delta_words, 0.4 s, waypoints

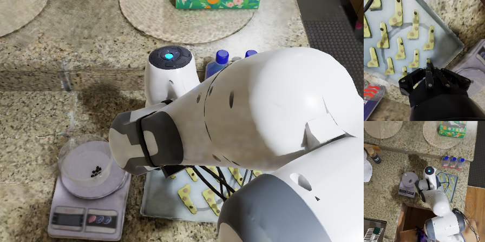R -11 786 458, 0 100 0, -86 0 -51, 6. Camera 812, 2 80 60, 100 -2 0

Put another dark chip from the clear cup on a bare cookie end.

R left 1 down 3 away 3 tipaway 0 close 5
